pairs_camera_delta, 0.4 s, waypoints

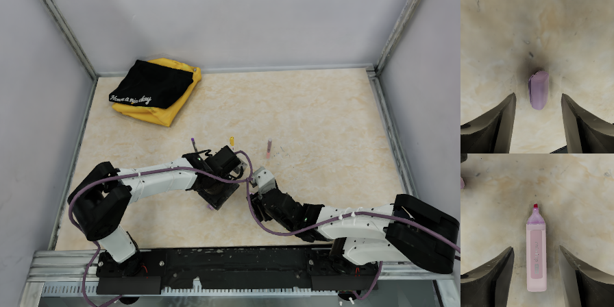R 90 148 969, -46 -28 84, 80 -54 26, 46. L -50 145 982, 21 31 93, 73 59 -36, 46. Camera 962, -4 -49 -87

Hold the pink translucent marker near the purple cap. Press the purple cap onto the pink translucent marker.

R: position x=+2 y=+13 z=+21 rotation rx=+0.0 ry=-0.4 rz=-0.1 grip=+1 | L: position x=+5 y=+9 z=+21 rotation rx=+0.4 ry=+0.8 rz=+0.5 grip=+1
